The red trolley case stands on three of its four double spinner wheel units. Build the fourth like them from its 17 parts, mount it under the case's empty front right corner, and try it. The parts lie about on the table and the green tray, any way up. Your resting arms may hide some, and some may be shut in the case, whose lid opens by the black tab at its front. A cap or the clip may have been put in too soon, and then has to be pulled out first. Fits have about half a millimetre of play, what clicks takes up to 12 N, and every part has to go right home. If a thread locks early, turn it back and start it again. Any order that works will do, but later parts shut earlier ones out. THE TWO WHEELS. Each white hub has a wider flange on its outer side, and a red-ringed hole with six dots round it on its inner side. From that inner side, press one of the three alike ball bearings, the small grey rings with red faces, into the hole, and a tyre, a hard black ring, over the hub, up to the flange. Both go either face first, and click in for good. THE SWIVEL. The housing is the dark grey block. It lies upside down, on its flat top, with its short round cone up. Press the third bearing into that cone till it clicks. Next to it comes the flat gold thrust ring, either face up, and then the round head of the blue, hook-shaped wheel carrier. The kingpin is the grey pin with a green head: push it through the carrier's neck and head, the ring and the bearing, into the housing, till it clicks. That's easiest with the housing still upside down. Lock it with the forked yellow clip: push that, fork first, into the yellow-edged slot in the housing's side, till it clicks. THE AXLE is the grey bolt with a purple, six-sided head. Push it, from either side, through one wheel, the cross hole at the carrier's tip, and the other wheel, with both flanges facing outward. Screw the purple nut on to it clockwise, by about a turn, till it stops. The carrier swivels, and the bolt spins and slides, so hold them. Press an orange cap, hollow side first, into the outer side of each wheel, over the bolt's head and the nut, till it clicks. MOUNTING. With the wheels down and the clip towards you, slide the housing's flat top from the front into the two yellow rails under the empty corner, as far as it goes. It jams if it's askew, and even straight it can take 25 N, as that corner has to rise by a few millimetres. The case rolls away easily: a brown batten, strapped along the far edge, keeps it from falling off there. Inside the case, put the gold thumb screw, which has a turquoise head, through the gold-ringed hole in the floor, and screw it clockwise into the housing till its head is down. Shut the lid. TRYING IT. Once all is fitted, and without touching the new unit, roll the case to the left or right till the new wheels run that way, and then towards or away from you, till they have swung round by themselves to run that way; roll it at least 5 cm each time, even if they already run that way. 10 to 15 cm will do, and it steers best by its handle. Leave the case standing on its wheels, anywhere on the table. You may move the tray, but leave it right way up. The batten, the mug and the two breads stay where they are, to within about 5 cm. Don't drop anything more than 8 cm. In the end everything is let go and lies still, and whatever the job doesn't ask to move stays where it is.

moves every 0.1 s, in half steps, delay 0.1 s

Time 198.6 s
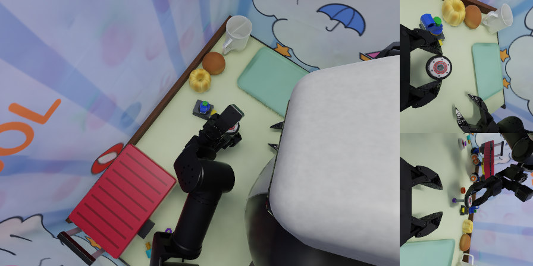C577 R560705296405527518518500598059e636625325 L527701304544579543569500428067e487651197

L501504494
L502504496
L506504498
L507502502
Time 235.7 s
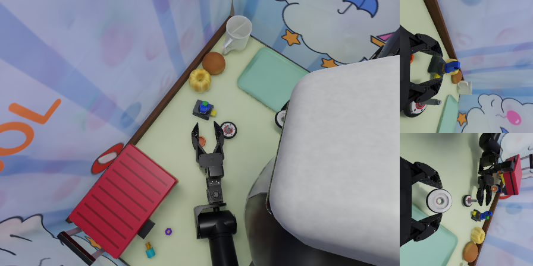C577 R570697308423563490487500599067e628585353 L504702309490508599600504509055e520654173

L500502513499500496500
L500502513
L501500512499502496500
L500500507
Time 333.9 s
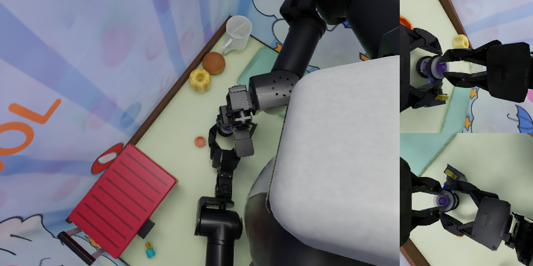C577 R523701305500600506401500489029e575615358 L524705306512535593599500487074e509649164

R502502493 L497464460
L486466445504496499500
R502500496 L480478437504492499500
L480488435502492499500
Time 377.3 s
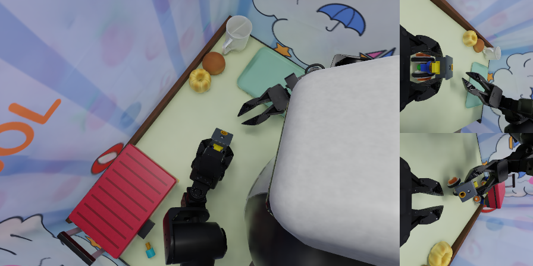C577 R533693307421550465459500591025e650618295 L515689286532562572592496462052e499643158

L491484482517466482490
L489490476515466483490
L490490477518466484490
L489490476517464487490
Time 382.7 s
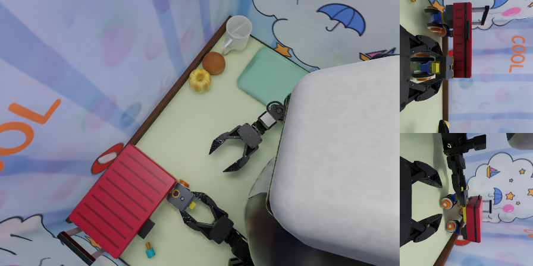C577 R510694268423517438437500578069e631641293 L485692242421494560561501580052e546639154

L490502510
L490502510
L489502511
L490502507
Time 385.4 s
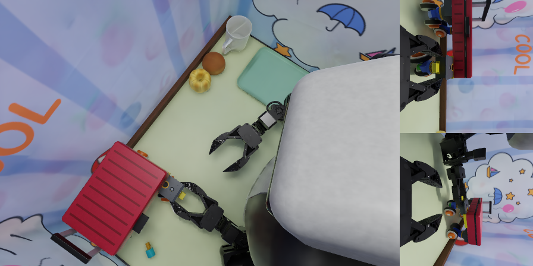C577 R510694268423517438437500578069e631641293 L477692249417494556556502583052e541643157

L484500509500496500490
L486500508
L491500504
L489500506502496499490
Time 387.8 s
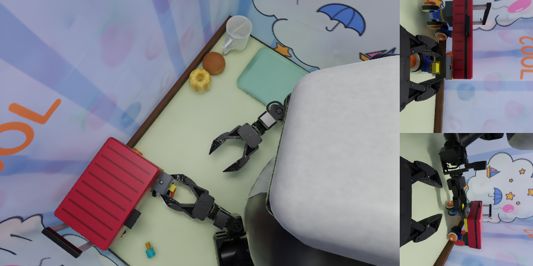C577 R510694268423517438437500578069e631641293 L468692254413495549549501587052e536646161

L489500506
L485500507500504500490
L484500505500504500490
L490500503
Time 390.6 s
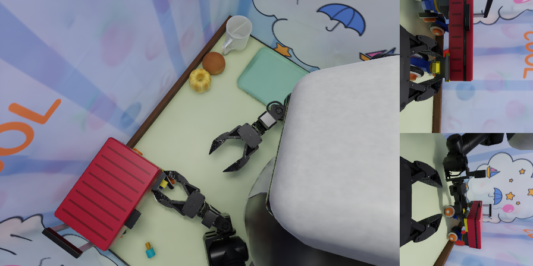C577 R510694268423517438437500578069e631641293 L461692258416494553553501585052e531648161

L487500510
L489500509
L494500505
L498500504
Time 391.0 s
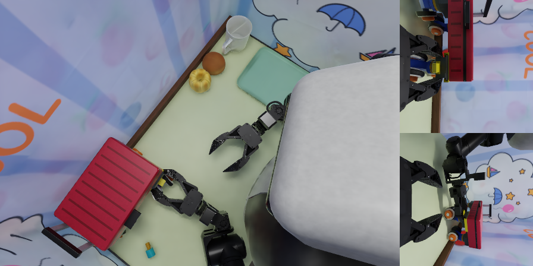C577 R510694268423517438437500578069e631641293 L460692258415494553553502585052e530648162

L498500504
L498500504
hold
hold
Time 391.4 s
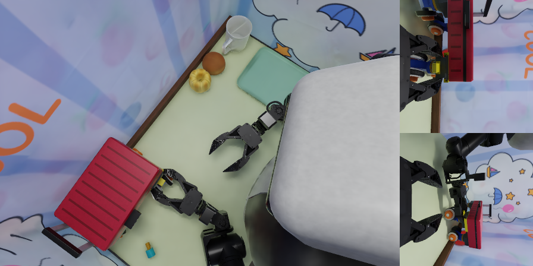C577 R510694268423517438437500578069e631641293 L460692259415494553553502585052e530649162

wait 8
L496500501
L494500502
L491500502500502500490
L490498503
L491500502
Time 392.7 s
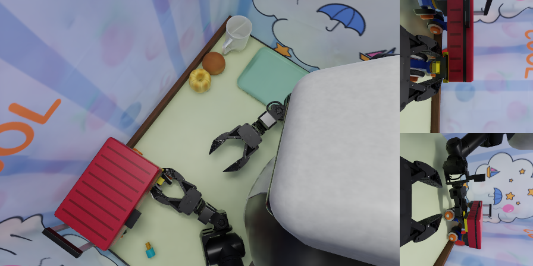C577 R510694268423517438437500578069e631641293 L459692259416494554554501584052e530649163

L494500502
L494500502
L493500500
L493500500
L494500502
L494500502
L494500502
L494500502
L494500502
L494500502
L493500500
L493500500
L496498501
L497498500
L497498500501500502520
L497498500501500502520
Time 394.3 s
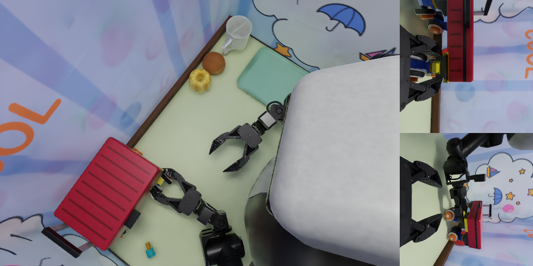C577 R510694268423517438437500578069e631641293 L459692259416493554554501584054e529649162

L499500498500500500517
L500504497499500498507
L500504497
L500504497
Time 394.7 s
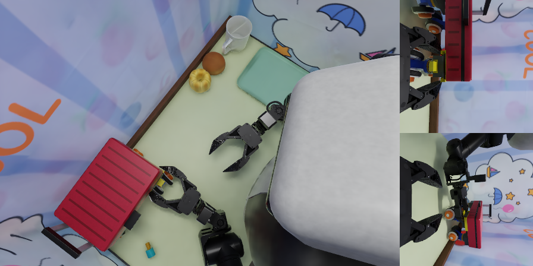C577 R510694268423517438437500578069e631641293 L458691260416492554554501584070e529649163

L500504497
L500504497
L513508490
L527512482
L543514474
L554510471
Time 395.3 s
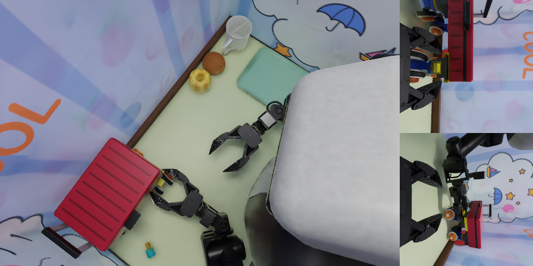C577 R510694268423517438437500578069e631641293 L462693256416492554554501584070e531648161

L559506462
L559504455500498500500
L521490446500490500460
L483478442500482500460
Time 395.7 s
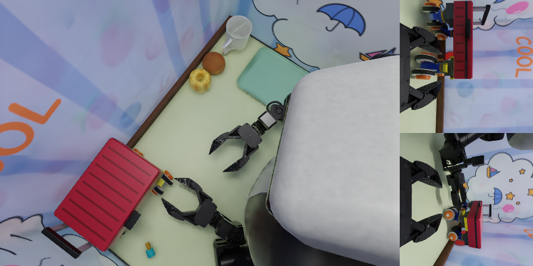C577 R510694268423517438437500578069e631641293 L471693249415492552553501585067e535645158

L469468446502480503460
L467468447502480503462
L467468447502480503474
L468470452501482502485
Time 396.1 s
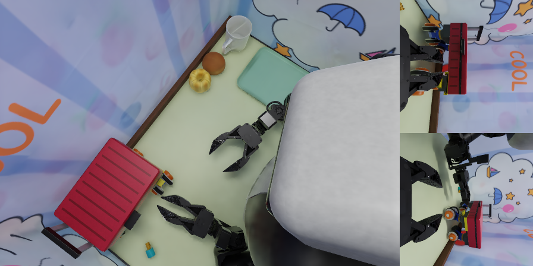C577 R510694268423517438437500578069e631641293 L466687238409490540540501592016e538642155

L481482469501488502500
L486484475501490502500
L485484477501490502500
L485484477501490502500
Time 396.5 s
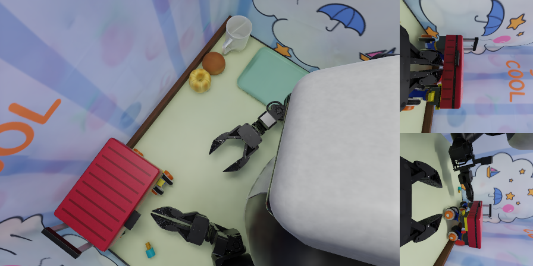C577 R510694268423517438437500578069e631641293 L462683231406489532532500595004e539640153

L487488480500492500500
L489492483500494500500
L492492486
L490492487501496502500
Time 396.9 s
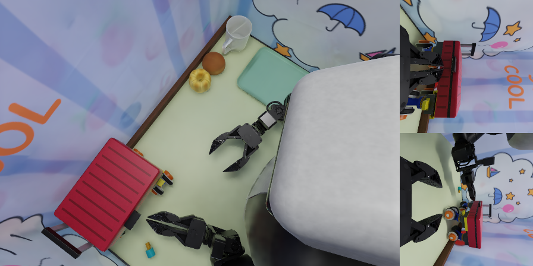C577 R510694268423517438437500578069e631641293 L459681227404488527527500596004e540639152

L491492489501494502500
L493492488
L496494491500496500500
L496498495
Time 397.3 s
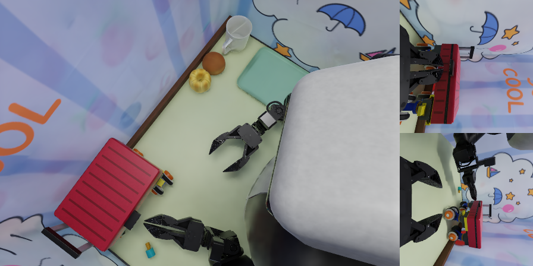C577 R510694268423517438437500578069e631641293 L458679225404488524524500597004e540639151

hold
hold
hold
L474498512500502500500
L450496523500504500500
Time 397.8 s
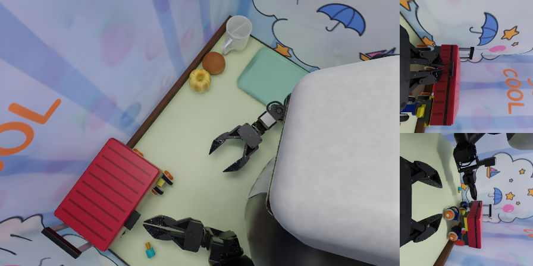C577 R510694268423517438437500578069e631641293 L456680225403489524524500597004e539638150

L455456524
L472424516
L483404513
L483398513
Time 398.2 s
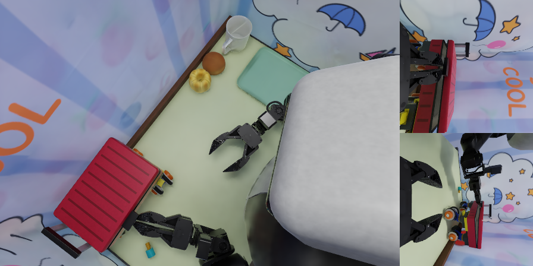C577 R510694268423517438437500578069e631641293 L449669229404489525525501597004e537636147

L477396515
L472400519
L462404526e498492491
L456406531e496504501
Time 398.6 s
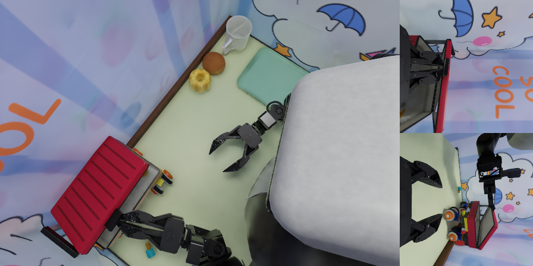C577 R510694268423517438437500578069e631641293 L444653232404489525525501597004e536632143

L447414533
L442416537
L436424541
L433428544
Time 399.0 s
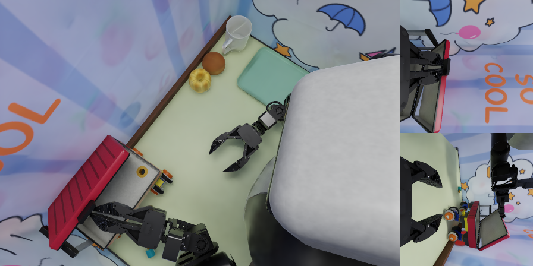C577 R510694268423517438437500578069e631641293 L433639239404490525525501597004e532636146

L434442543
L439452539
L449464532
L447472533
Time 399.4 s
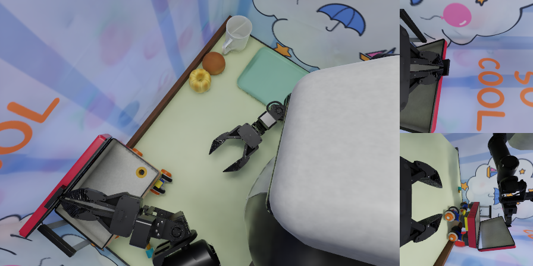C577 R510694268423517438437500578069e631641293 L421630247404489525525500597004e523644154

L442480537
L452484529e472526546
L460490523e479520539
L463494521
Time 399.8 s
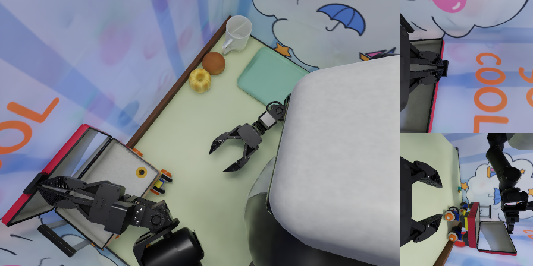C577 R510694268423517438437500578069e631641293 L412627253404488525526500597004e516650163

L475496514
L480498513
L479502516
L479502516
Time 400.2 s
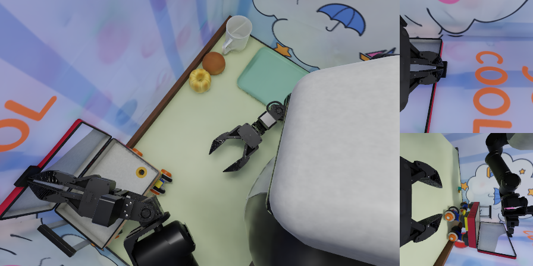C577 R510694268423517438437500578069e631641293 L407626256404488525525500597004e512651167

L487502510
L489502509
L487502510
L487502510
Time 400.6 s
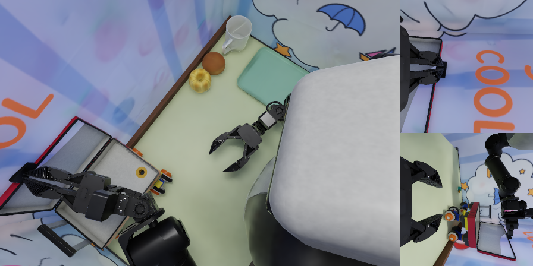C577 R510694268423517438437500578069e631641293 L403626258404488525525500597004e510652170

L489502511
L489504511
L490502510
L495502506
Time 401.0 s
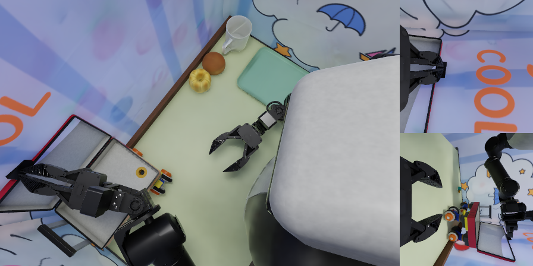C577 R510694268423517438437500578069e631641293 L401627260404488525525500597004e508653172

L498502504
hold
hold
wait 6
L522510483498504494540
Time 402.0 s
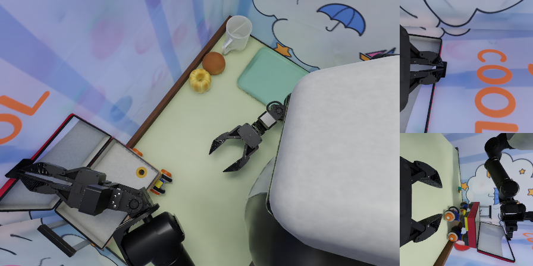C577 R510694268423517438437500578069e631641293 L401627260404488525525500597004e509653172

L544520466496506488540
L555524453495504486531
L555524453496504488513
L556526455496504488500
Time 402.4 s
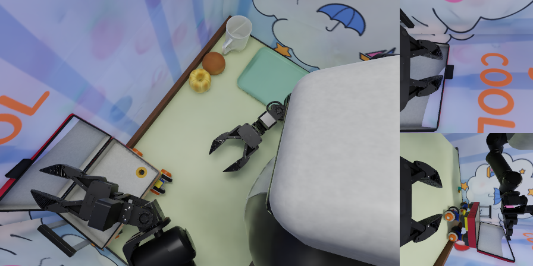C577 R510694268423517438437500578069e631641293 L409631254404496529529500596041e515650164

L551524458494504489500
L534514472497502492500
L526510475497502492500
L526510478498502494500
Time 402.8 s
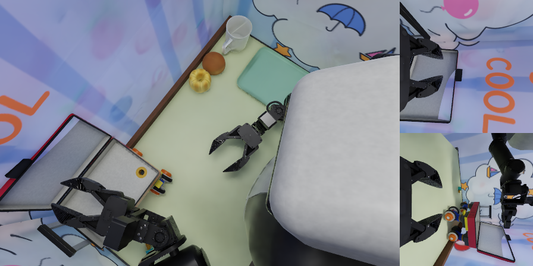C577 R510694268423517438437500578069e631641293 L418635247405504531531499595043e524644154

L524510479496502495500
L521510481
L516506485498502497500
L513506487
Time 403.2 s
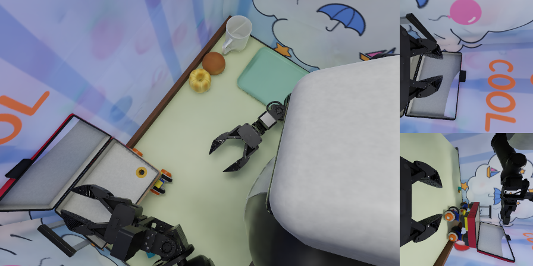C577 R510694268423517438437500578069e631641293 L422637244406507532532500595043e528641150

L511502489498502497500
L513504490
L511502489
L510504490499500498500
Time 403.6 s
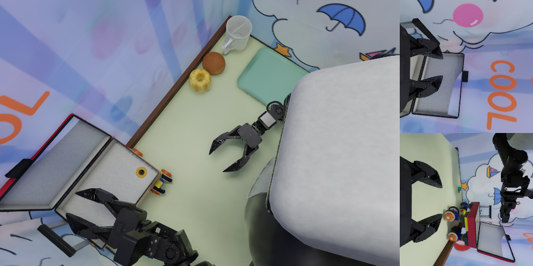C577 R510694268423517438437500578069e631641293 L425638242406509533533500594043e530638147

L505502494
hold
hold
hold
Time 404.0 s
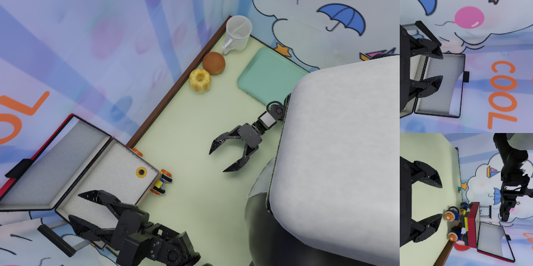C577 R510694268423517438437500578069e631641293 L426639241406510533533500594043e532635145

L513518480498498494500
L525538461494498489500
L531548451495496486500
L529548450496496488500
L531550451496496488500
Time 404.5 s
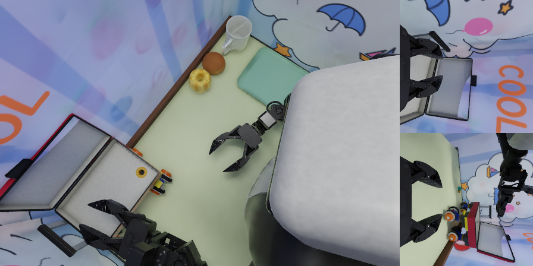C577 R510694268423517438437500578069e631641293 L431646234407518531532499595043e538629141

L529552450495496486500
L529552450495498486500
L529552450494498489500
L528554451494498489500
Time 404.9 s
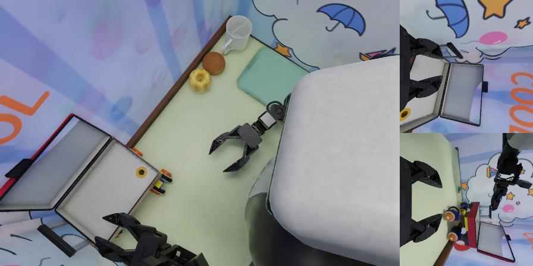C577 R510694268423517438437500578069e631641293 L437656224408527529530499595043e546620137

L528556454494502489500
L528558454496504491500
L525558453494506492500
L524562456495508494500e503462485
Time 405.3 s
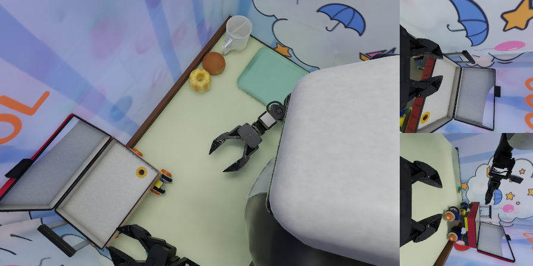C577 R510694268423517438437500578069e631641293 L442667216411533532534500594043e549611134

L523562457496512495500
L524566459495514494500
L522564460496514495500
L521564461496516495500
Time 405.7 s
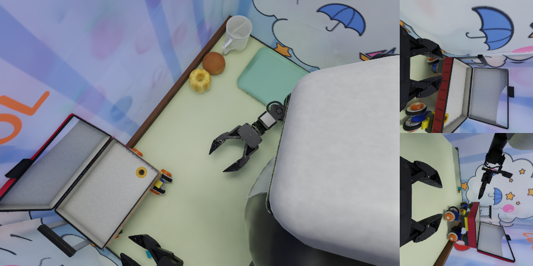C577 R510694268423517438437500578069e631641293 L447678209416536540543500590043e549606132

L519566463495516496500
L519564463496516498500
L520564464498516497500
L517562467498516497500
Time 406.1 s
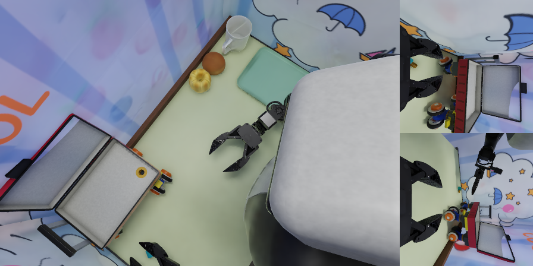C577 R510694268423517438437500578069e631641293 L451691202422538549553500585043e547606131

L510540480497510500500
L507532482497508500500e501512504
L510528487499510498500
L508528481499506498500
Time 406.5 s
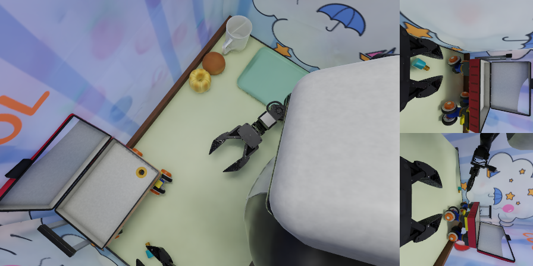C577 R510694268423517438437500578069e631641293 L454698199426540555560500580043e546609131

L505522486500504500500
L506520491500504500500
L504516492499504498500
L504514492499504498500
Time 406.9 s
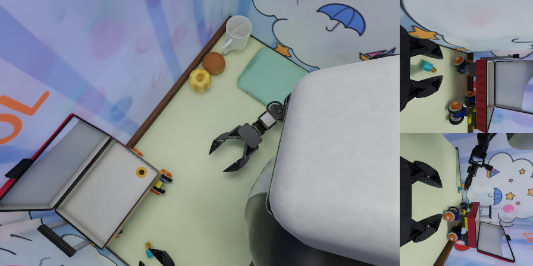C577 R510694268423517438437500578069e631641293 L455702196428541557562500578043e545611132

L502514493500504500500
L502514493500504500500
L504512495
L502506499
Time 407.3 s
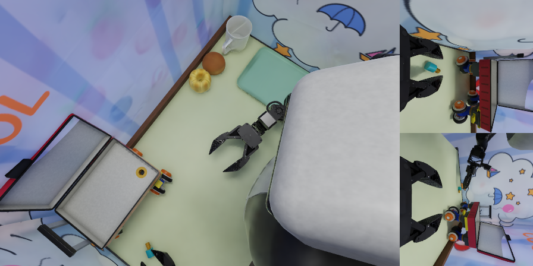C577 R510694268423517438437500578069e631641293 L455705195430541558564500577043e544612132

hold
hold
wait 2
L501522502500504500500
L501544502500506500500
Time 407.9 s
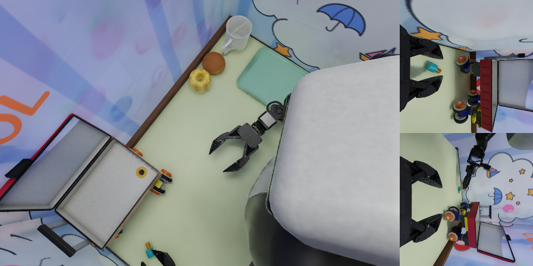C577 R510694268423517438437500578069e631641293 L456706195430541559565500576043e544613132

L500534500
L500530500
L501530502
L500526500
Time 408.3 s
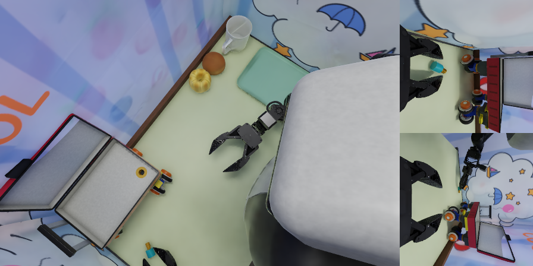C577 R510694268423517438437500578069e631641293 L456713195431541560566500575043e543618135

L505514506
L509510511
L513506513
L510502513
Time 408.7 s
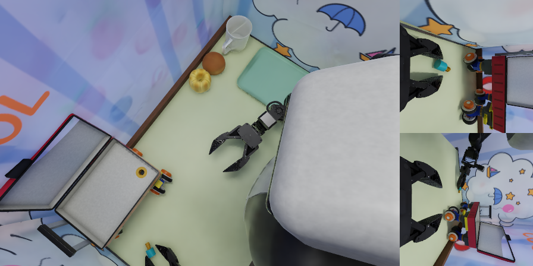C577 R510694268423517438437500578069e631641293 L457716197431541560566500575043e543621137

L509500511
L510500510
L511500511
L511500511
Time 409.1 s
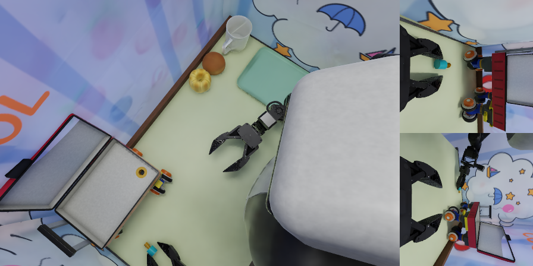C577 R510694268423517438437500578069e631641293 L458715199431541560566500575043e544621137

L508500507
L504500502
hold
hold
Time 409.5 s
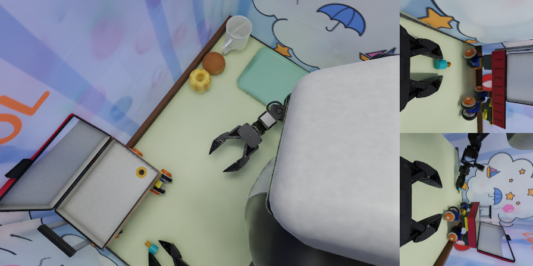C577 R510694268423517438437500578069e631641293 L459715200431541560566500575043e545621137

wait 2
L498500494500496500493
L494502489500492500493
L490502487500490500494
L491500492500492500471
L493496498500496500473
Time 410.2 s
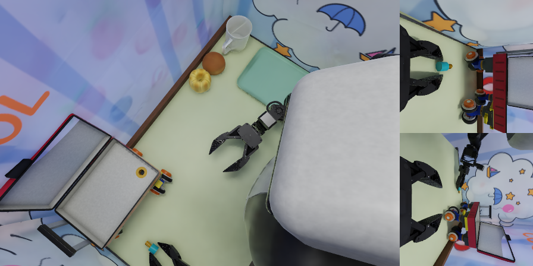C577 R510694268423517438437500578069e631641293 L459716198429541556562500578031e546621138

L497496500500500500479
L498498497500500500486
L496500498501500502486
L496498498501500502485
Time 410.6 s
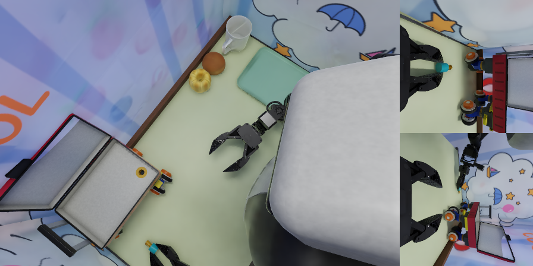C577 R510694268423517438437500578069e631641293 L459716198428541556562500579025e546621138

hold
hold
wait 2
L503456510505500496490
L507410522510500493490
